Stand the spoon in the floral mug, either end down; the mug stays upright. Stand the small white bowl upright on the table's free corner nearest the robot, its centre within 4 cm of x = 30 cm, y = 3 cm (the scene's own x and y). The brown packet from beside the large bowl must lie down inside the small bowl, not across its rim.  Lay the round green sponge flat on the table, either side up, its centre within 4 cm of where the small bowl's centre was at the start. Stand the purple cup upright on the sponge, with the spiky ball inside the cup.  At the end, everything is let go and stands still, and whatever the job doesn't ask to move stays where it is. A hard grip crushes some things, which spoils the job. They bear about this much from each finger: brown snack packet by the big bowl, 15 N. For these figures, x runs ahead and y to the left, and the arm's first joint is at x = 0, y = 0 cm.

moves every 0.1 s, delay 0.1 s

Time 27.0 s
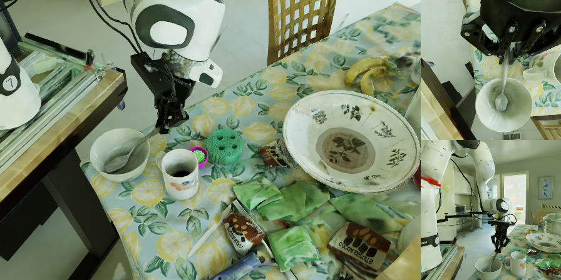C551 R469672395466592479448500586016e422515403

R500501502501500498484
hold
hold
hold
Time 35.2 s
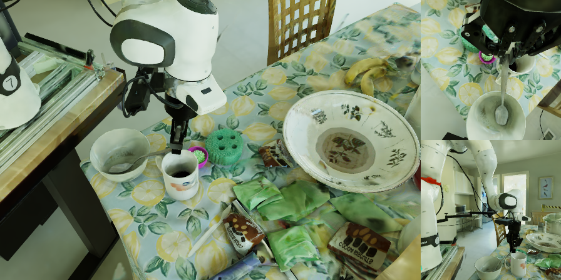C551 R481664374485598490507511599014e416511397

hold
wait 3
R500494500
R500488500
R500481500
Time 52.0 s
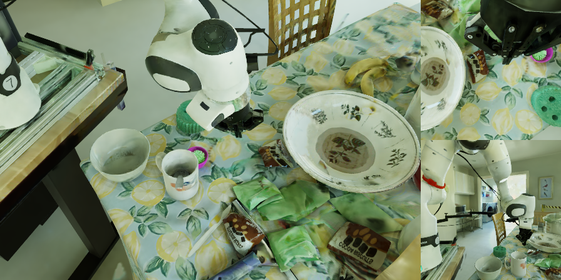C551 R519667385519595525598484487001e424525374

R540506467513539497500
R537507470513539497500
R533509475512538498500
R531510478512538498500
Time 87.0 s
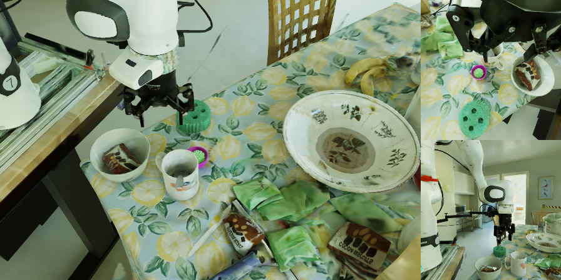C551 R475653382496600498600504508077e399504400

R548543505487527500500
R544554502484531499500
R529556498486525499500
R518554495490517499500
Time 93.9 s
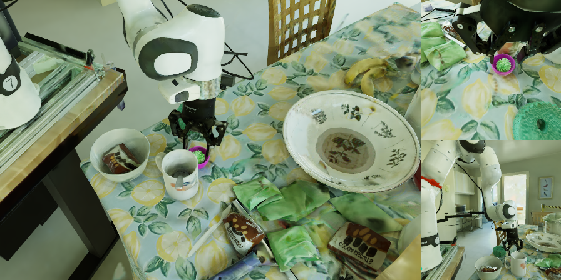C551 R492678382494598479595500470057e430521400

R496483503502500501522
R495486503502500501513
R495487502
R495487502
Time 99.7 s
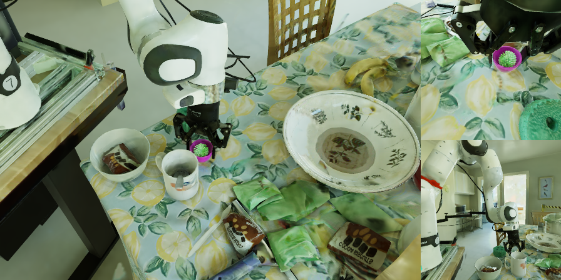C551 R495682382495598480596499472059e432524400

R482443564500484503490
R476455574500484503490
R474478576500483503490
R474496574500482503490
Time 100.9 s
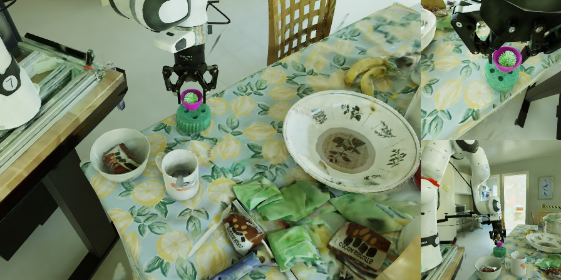C551 R488671418500598480600501505059e422515411

R502499499
hold
hold
hold
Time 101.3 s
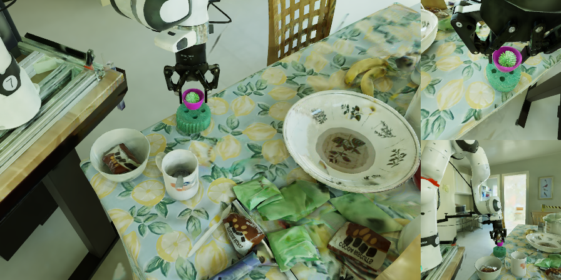C551 R489671418501598479600500505059e422515411

hold
hold
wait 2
R498509501
R498518500
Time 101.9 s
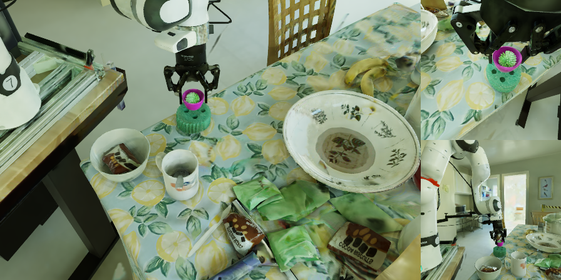C551 R489671417501598479600500505059e423515411

R498522500
R499524499
R502518498
R503511498
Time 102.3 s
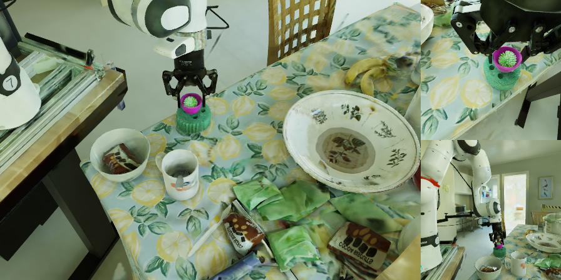C551 R488676418500598480600501505059e425517411

R505505499
R505502500
R504501499500501499519
R502502499500501499519
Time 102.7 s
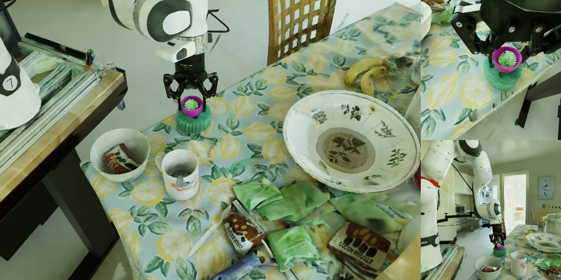C551 R488677418500598480600501505059e427518411

R501502499500501500519
R501502499499501500512
R501502499
R501502500
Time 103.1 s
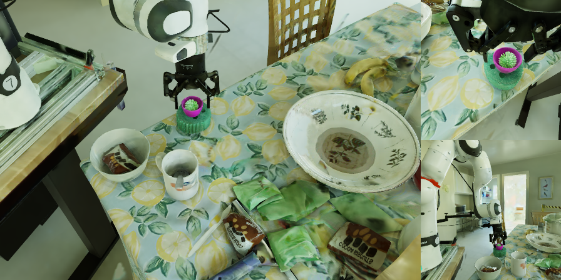C551 R488678417500598480600501505077e427519411

hold
hold
hold
hold
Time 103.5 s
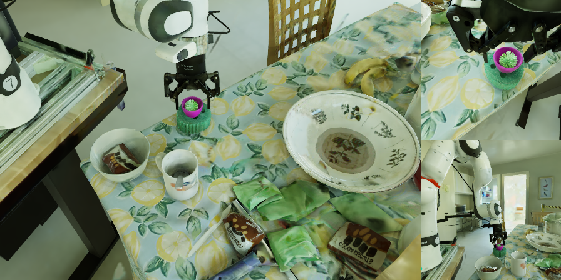C551 R489678417500598479600501504077e428519412

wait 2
R499491502
R499482504
R497468505
R494456506
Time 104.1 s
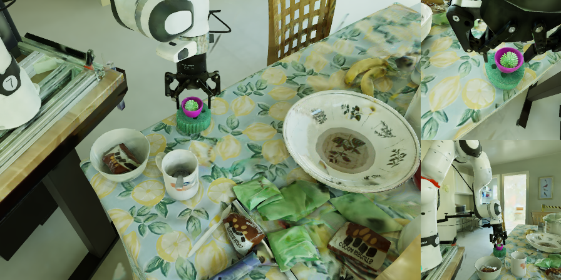C551 R490677418500598479600500504077e426518412

R484444500
R474437492
R469443486
R467450484
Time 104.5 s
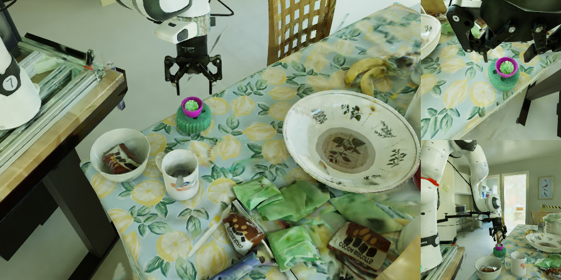C551 R490665419501598479600500503077e418512411

R472467487
R478480491
R483490494
R486495496500498502500
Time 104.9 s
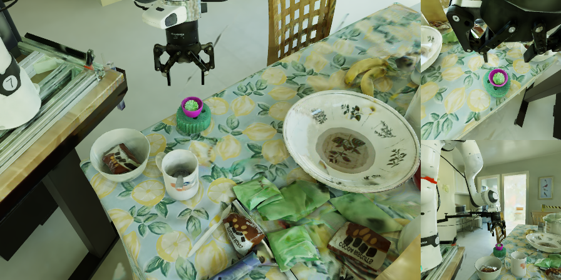C551 R485656417502598479600499503077e407506410

R489496496500498502500
R490495497
R492495497
R494495497
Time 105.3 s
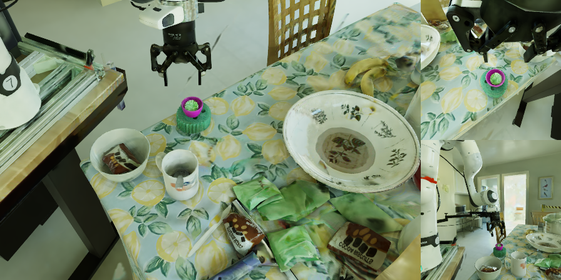C551 R483656416501598479600500504077e406506410

R497496498
R499498499
hold
hold
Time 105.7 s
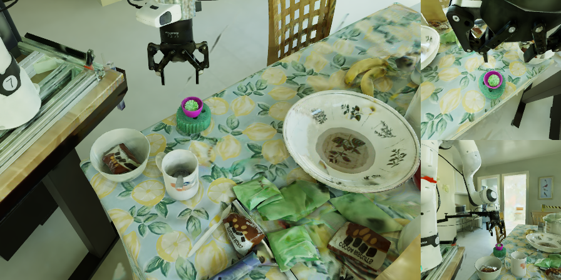C551 R482654416500598479600500505077e404505409

R501502501
R501502501
R501502501
R501502501
R501502501
R501502501
R501502501
R501502501
R501502501
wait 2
R502500501
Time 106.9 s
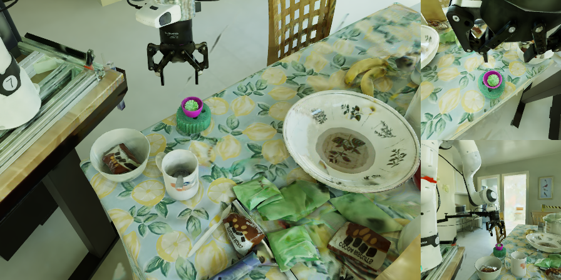C551 R481654416500598479600501505077e404505409

R502499501
R502499501
R502500501
hold
hold
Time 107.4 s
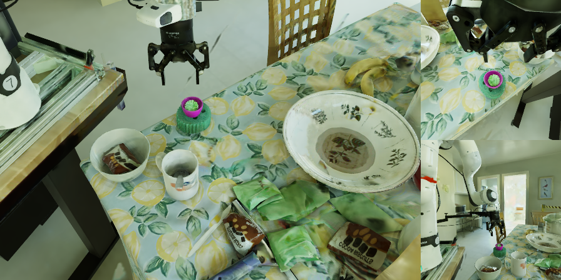C551 R482654416500598479600501505077e404505409

done
